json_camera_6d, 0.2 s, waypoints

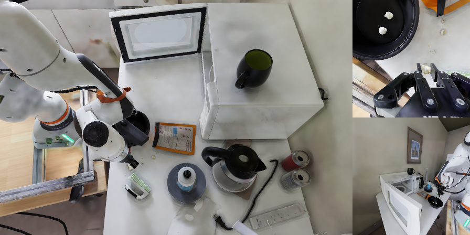R -190 170 918, 7 37 93, 78 56 -28, 25. Camera 960, 0 -46 -89
{"arm": {"position": [-0.190, 0.170, 0.918], "rotation": [0.623, -0.742, 0.250, 0.779, 0.559, -0.284], "gripper": 0.025}}

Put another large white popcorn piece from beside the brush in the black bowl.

{"arm": {"position": [-0.189, 0.170, 0.917], "rotation": [0.623, -0.742, 0.247, 0.779, 0.558, -0.287], "gripper": 0.025}}
